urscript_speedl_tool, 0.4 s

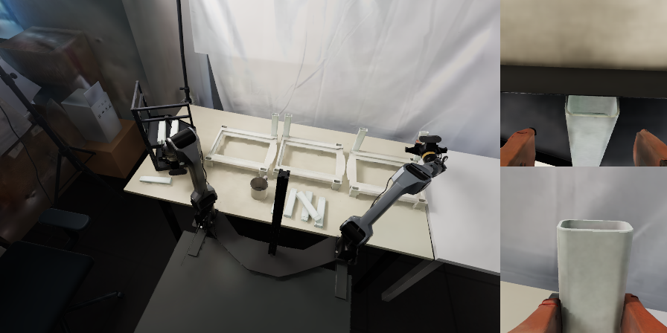R 825 879 925, 27 23 93, 95 -20 -23, 34. L -357 985 909, -6 84 55, -99 3 -16, 58. Camera 1048, 0 75 66, 100 0 0

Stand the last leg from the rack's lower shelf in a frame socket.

speedl(in_tool([0.005, -0.023, 0.031, 0.01, 0.00, 0.01]), a=5) # right
rq_move(255) # right
speedl(in_tool([0.003, 0.001, 0.065, 0.00, 0.00, -0.01]), a=5) # left
rq_move(103) # left
